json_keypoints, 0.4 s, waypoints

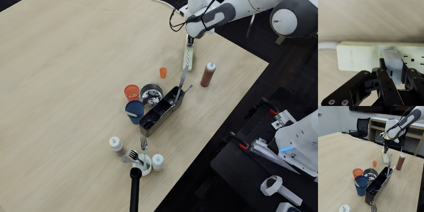R 695 -118 57, 7 -10 -99, -61 78 -12, 23. Camera 211 593 921, 32 -32 -89, -69 -72 0
{"arm": {"points": [686.6, -106.2, 175.7, 708.1, -134.5, 59.1, 681.9, -101.2, 54.0]}}

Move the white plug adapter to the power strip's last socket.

{"arm": {"points": [665.1, -91.6, 170.6, 687.6, -121.0, 56.0, 675.3, -105.5, 51.4]}}
